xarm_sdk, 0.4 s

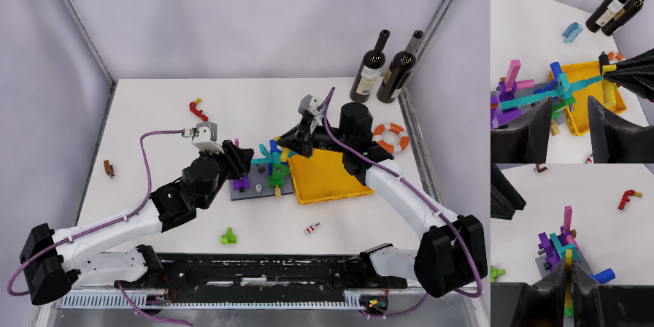R 296 -60 263, 31 93 -18, 95 -32 -2, 6. L 257 38 270, 90 -41 -18, -26 -80 54, 32. Camera -170 12 970, 49 3 -87, 1 -100 -3
right.set_servo_cartesian([296.2, -60.1, 262.7, -172.4, -79.7, 63.8])
right.set_gripper_position(57)
left.set_servo_cartesian([257.0, 37.9, 270.4, 108.2, -55.4, 50.4])
left.set_gripper_position(321)

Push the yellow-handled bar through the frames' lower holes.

right.set_servo_cartesian([278.9, -49.4, 306.2, 86.4, -85.2, 174.7])
right.set_gripper_position(0)
left.set_servo_cartesian([202.9, -4.4, 282.5, 90.6, -17.4, 58.5])
left.set_gripper_position(330)
